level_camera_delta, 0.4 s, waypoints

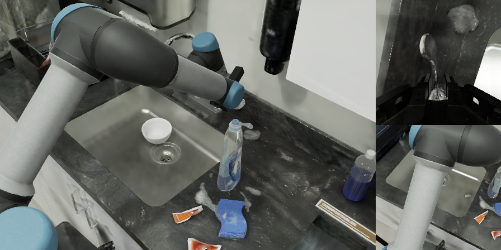R 137 839 1063, 30 94 15, -48 29 -83, 21. Camera 903, 0 66 75, 100 0 0

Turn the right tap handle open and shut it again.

R493499490510530505501
